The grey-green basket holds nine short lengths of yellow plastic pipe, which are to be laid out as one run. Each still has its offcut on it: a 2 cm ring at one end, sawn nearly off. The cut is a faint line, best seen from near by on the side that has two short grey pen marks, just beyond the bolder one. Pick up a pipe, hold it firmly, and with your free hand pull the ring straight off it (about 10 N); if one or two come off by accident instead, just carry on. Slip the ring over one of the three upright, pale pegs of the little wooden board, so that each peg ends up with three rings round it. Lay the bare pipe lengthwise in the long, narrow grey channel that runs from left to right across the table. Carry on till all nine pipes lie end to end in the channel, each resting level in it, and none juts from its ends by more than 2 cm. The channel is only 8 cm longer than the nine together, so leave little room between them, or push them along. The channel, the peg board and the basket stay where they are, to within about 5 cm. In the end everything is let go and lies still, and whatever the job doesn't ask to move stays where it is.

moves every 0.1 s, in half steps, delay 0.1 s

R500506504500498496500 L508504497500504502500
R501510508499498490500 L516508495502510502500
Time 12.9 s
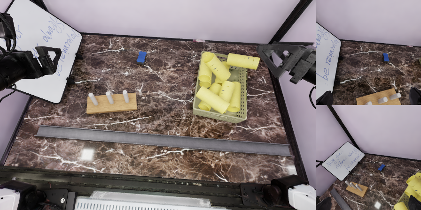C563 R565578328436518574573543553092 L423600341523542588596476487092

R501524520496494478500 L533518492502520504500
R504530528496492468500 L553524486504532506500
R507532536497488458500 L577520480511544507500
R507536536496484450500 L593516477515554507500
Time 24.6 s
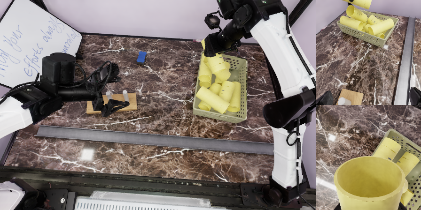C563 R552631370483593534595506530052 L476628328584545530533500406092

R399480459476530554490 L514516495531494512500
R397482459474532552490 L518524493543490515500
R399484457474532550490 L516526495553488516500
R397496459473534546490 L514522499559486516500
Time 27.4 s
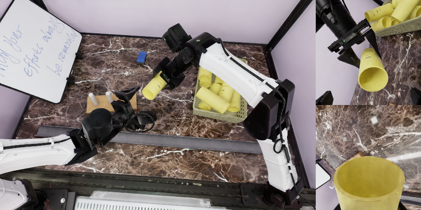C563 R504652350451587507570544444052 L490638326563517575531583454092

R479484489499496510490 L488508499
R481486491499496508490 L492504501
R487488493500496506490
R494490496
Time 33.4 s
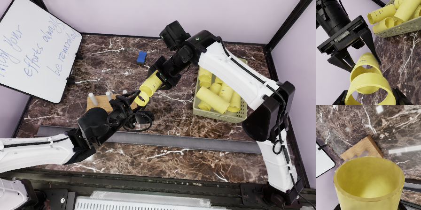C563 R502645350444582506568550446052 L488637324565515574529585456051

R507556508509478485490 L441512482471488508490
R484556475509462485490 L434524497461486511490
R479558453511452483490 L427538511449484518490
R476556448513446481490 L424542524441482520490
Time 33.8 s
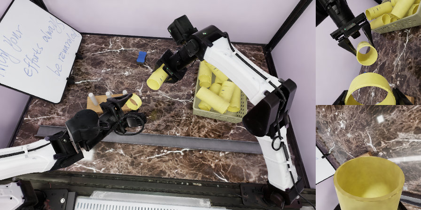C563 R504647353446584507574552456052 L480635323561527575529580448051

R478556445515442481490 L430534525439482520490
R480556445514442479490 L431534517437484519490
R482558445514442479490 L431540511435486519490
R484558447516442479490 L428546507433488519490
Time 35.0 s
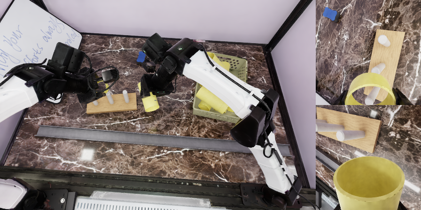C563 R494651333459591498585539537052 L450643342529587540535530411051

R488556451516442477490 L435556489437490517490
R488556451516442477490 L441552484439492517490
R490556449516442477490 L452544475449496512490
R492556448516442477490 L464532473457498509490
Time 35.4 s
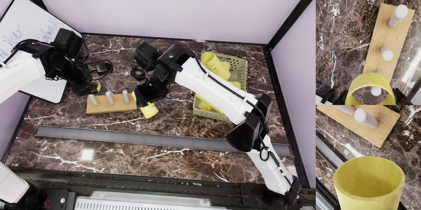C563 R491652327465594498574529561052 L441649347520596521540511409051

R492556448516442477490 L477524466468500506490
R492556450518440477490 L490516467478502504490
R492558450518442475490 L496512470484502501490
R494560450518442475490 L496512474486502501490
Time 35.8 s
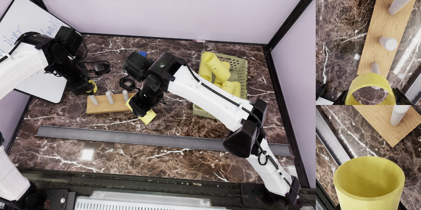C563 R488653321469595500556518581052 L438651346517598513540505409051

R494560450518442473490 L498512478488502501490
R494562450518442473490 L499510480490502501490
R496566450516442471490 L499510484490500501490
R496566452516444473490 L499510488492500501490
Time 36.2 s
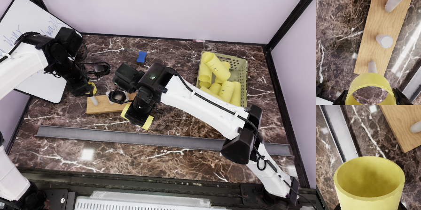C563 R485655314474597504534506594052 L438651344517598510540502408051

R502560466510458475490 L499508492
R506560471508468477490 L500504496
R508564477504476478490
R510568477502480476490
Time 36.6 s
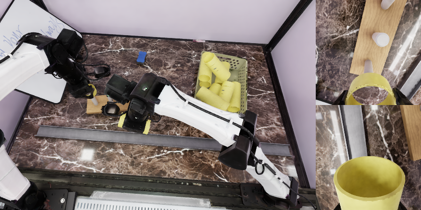C563 R483656310477597506518498598052 L438652343517598507540500408051

R508570475500482476490
R510570477498486478490
R511564479499488480490
R511556481497490482490
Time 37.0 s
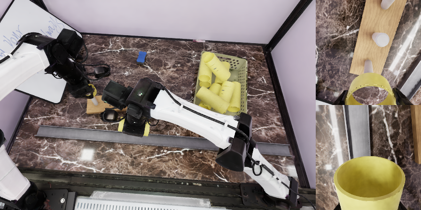C563 R483659308481598506513496599052 L438652343517598507540500408051

R512560479497490480490
R512562477497492480490
R512562479497492480490
R513558481497494480490
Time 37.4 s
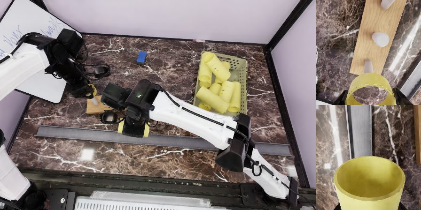C563 R482660307481598506511496599052 L438652343517598507540500408051

R515558485497494482490
R515556487495496482490
R515552487497496482490
R513548489497496484490
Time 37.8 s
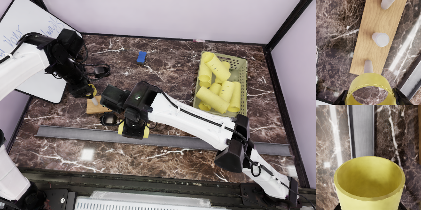C563 R483663307484599506510496599052 L438652343517598507540500408051

R511534489497496488490
R508512493498498494490
R506496500
R504494502
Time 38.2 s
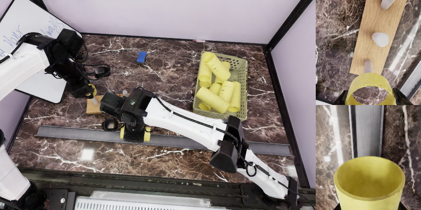C563 R484668305490599504508497600052 L438652343517598507540500408051

R502494502
R500494502
R500494502
R500494502
R500494502
R500494502
R500494502
R498494502
R498494502
R498492502
R498494502
R496496500504500502490 L500504502
R496498500508500499490 L498510502502500498490
R494504500520502497490 L498526502
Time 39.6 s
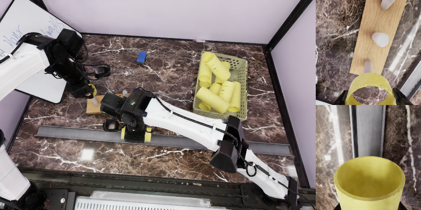C563 R485669305491600504508497600052 L438652343517598507540500408051

R490506505530502494490 L498540502
R486512501539502491490 L496562498
R480512499547502491490 L496572500
R482518503543504491490 L498582502
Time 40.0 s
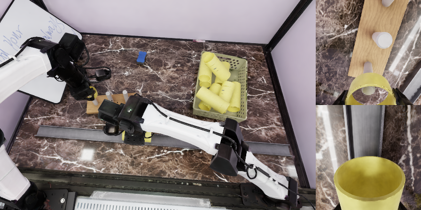C563 R484671304496599517506484598052 L438658343517598507540499408051

R487522509537506491490 L501584508
R489526517524506494490 L503582508
R495536518512508495490 L501582508
R497540514502506496490 L500572506
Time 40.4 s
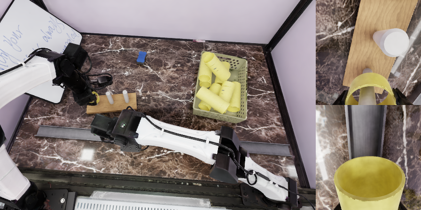C563 R483671304499596528506472596052 L438667343517598508540501408051

R495540510496504496490 L500560504
R493532509 L500546502
R492524505 L498538498
R498522502 L498534494
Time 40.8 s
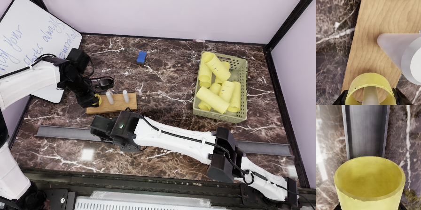C563 R482674304499596528506472596052 L438671344518598510540502408051

R500522502 L495532492
R500522502498502496514 L495530490
R500524502498502496513 L495530490494502500490
R500522502498502496513 L495532488494502500490
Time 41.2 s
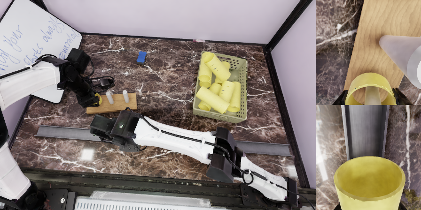C563 R482674304499596528506472596064 L438672344518598511540503408051

R502518500 L495528490494500500490
R502508500 L498518494
hold
R498484496 L502496502502500498522
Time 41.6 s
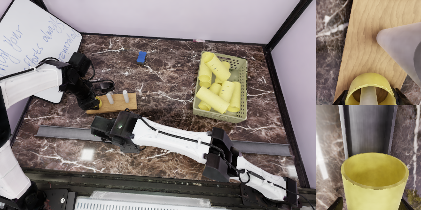C563 R482677304501596527506473596064 L437676343518598508540500408051

R498472494500502504500 L502498500500500498522
R497446486501502508500 L500488498500500500521
R500428478501502510500 L500478498
R501428480501500510500 L500478498
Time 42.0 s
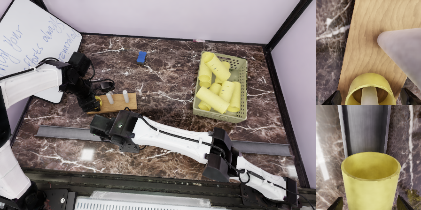C563 R482675304501596526508474596064 L438676343518598508540500408071

R511400487501502518500 L500452500
R521378490502502526500 L500426502
R542384505502504528500 L502402506
R550394526502504534500 L505386508506500498500
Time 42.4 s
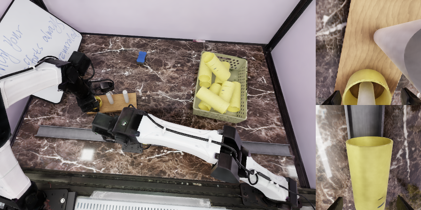C563 R487665302499597525510475596064 L438672343518598506540498408071

R543422537504504532500 L504388502506500498500
R548450551504504530500 L508396493506500494500
R548466551504500528500 L513406487505502490500
R554472546504496526500 L521412484507502485500
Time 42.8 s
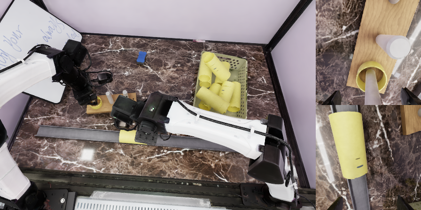C563 R498657308490596525518477596064 L439661344520598507540499408071

R535466536506494524500 L519424489507502487500
R531458538508494525500 L529424490513502483500
R535460538508494525500 L537426489514502477500
R555468540506494524500 L547424487516502473500
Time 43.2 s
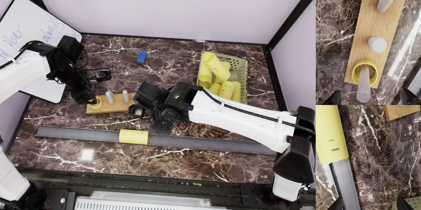C563 R507655315484595526522478595064 L440655342526596508539498408071

R540470531505492520500 L541438487514500475500
R543466539508494522500 L549446482514500473500
R541466539508492523500 L557452480514502471500
R555472538506492522500 L565448479516502467500
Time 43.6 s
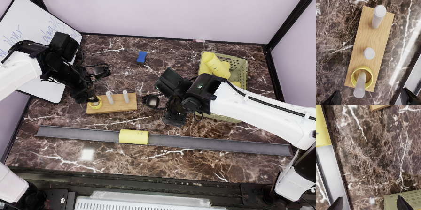C563 R517653321478594526525480595064 L445650340536592513538498408071

R540470529505492520500 L555446486514502471500
R543468537508494522500 L557442490516502469500
R545470533508492522500 L557442488518500467500
R557474534506490522500 L565444481517502463500
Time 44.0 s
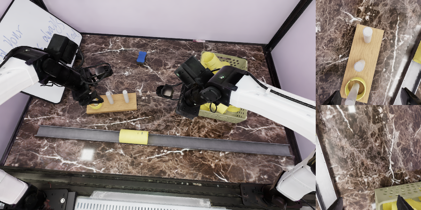C563 R527650327473593526528482594064 L450646338547587517537498407071

R542474529507492520500 L557446484516502469500
R543472533507492520500 L559438490518502467508
R542474531507490520500 L562440491517502465508
R553476532506490522500 L565440483517502463505
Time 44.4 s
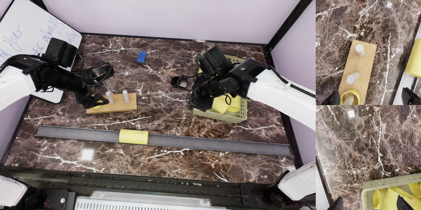C563 R536648334467591526531484594064 L457643335558579521536498407079

R544478527507490518500 L555444488516502469500
R546474529509490519500 L557438488518502467507
R542474527509488519500 L559434490517502465507
R551472532508488522500 L565434483519502460500
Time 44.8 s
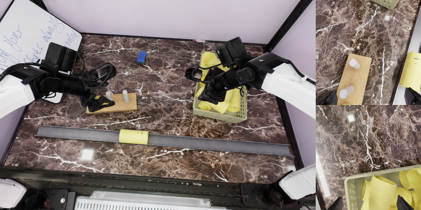C563 R546646340462589527534486593064 L462640333567571524536498407085

R542476527507490518500 L555438488516504467500
R542474527507490518506 L553436490518502467505
R540472527507488520506 L550436492518502469505
R549468533508488522500 L551438486518502467500
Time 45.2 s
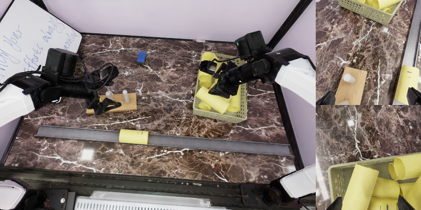C563 R556645345457586528536488593069 L468637331575561526535498406090

R538470531507490520500 L545440489514504471500
R539474533507490518500 L538442493514502475500
R536480531505488518500 L532444496512502477500
R543480535503488520500 L529452492513502481500
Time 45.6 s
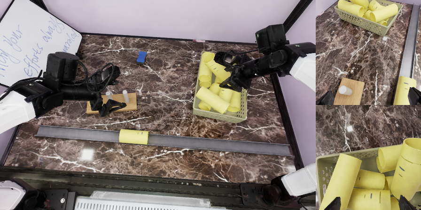C563 R566641352452582530538489592070 L472634330580553528534498406090

R538480531505490518500 L527454490511502483500
R534482526505490516500 L522456492511502485500
R519482517505488516500 L518460493509502487500
R513482517503488516500 L514462493507502489500
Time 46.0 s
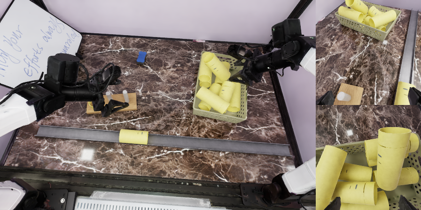C563 R576640358448580531541491591070 L474633330582550529534498406090

R511484515503488514500 L512464493507502491500
R513486513503490512500 L512466493507502491500
R505488508505490512500 L512468493508502493500
R500488504505490510500 L508478495506500494500
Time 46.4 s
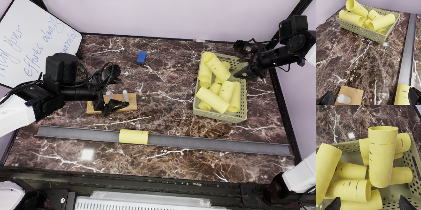C563 R580639361445578531540492591070 L475629329583547529533500406090

R498488504505492510500 L504490500
R501486508505492510500
R503488510505492510500 L498506502
R503488508505492510500 L498508500
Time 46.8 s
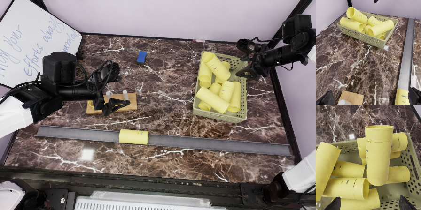C563 R582638362444577531540493591070 L476627329584544530533500406090

R496490504505492510500 L498508500
R490492501505492508500 L498506502
R486490499505492508500 L498504502
R486490499505492508500 L500504502
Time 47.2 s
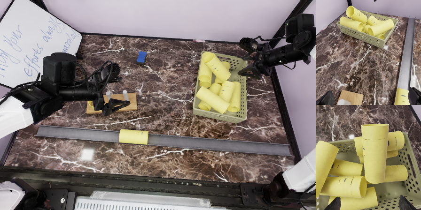C563 R583638362443576530540493591070 L476628328584545530533500406090

R486492501505492508500 L500504502
R486490501505494508500 L500504502
R488492501504494506500
R492494501502496504500
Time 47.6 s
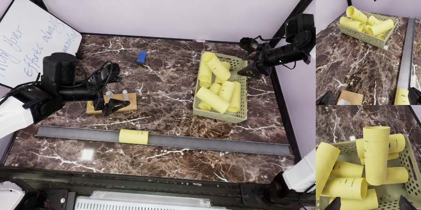C563 R582638362441575530538494592070 L476628328584545530533500406090

R496496500
hold
hold
hold
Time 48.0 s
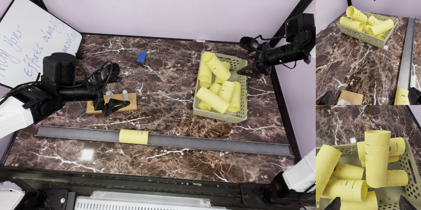C563 R581637362439574530537493593070 L476628328584545530533500406090

hold
R498512506
R495524512
R486548525
R481566538500502496500
R471582542
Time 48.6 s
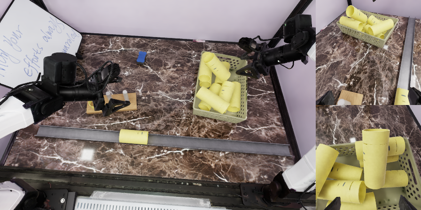C563 R581640365439574530537493593070 L476628329584545530533500406090

R465586537
R472576528498506496500
R478564524500508494500
R483552519500508494500
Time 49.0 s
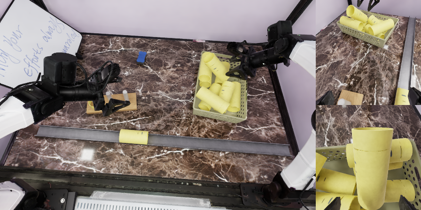C563 R575650370438573529536494593070 L476628329584545530534500406090

R483548517500506494500
R487546511497506492500
R490546507497506492500
R492542505495506492500
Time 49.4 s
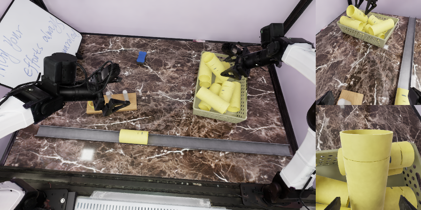C563 R573654373438573530536492593070 L476628329584545530534500406090

R492540503495506492500
R492540503495506492500
R494534500497506492500
R496534500498506494500
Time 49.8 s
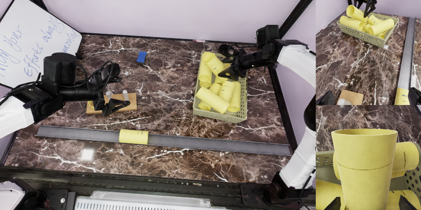C563 R571656374438573530536492593070 L476628329584545530534500406090

R496536500496506494500
R498532498495506492500
R500530496495506492500
R500526496495504492500
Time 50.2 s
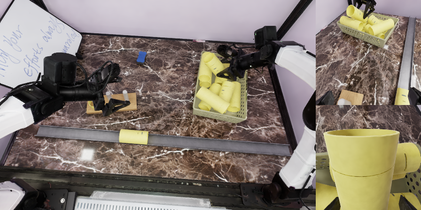C563 R570657374439573531537492593070 L476628329584545530534500406090

R502524496495504492500
R504524496495504492500
R504522496495506492500
R502520494496504494500
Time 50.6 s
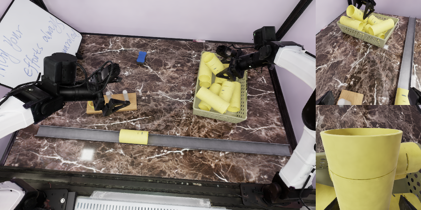C563 R570658374440574531537492592070 L476628329584545530534500406090

R502516496
R502508498
hold
hold
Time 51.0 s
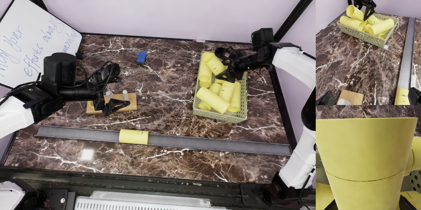C563 R570660374442575530538493592070 L476628329584545530534500406090

hold
hold
hold
R500500500500500500460
R500500500500500500460
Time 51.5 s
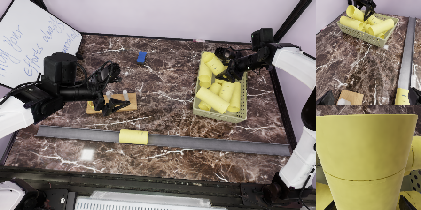C563 R570660374442575530538493592056 L476628329584545530534500406090

R500500500500500502460
R500498500500500502460
R500498500500500500460
R500498500500500500460
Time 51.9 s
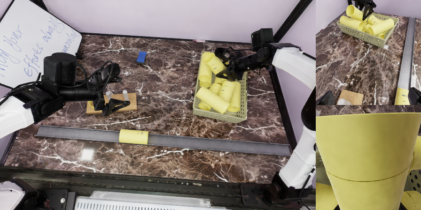C563 R570661374442575530538493592052 L476628329584545530534500406090

R500490500
R500482500
R496460498
R494438496500498500490
R479414489502492500490
R463392487506486502490
R459398483508484501490
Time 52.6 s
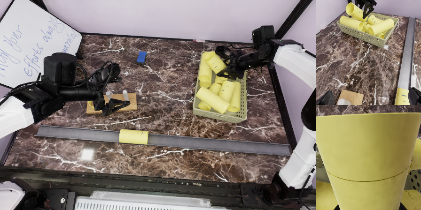C563 R569656373441576528537495593052 L476628329584545530534500406090

R444404472508478501490
R435408463510474501490
R427406459512470503490
R417414456514466503490
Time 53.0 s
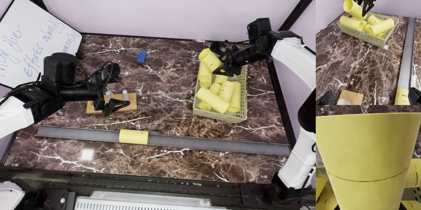C563 R560650370440577521528496596052 L476628329584545530534500406090

R414420454516464505490
R410428452516462505490
R435432465515470507490
R431440461513470507490
